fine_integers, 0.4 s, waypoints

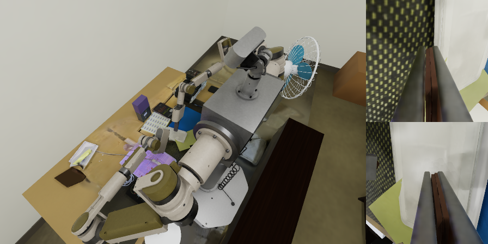R 334 -8 50, -19 50 -85, 28 -80 -53, 0. L 306 82 38, -3 -57 -82, 29 -79 54, 0. Camera -71 421 951, 37 -46 -81, -78 -62 0
33434,-775,4965,-25476,-4444,1440,0,30582,8163,3847,25105,3554,-1539,0

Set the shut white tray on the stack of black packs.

33702,-1847,4918,-25759,-4350,1077,3200,30671,7917,3895,25196,3606,-1298,3200
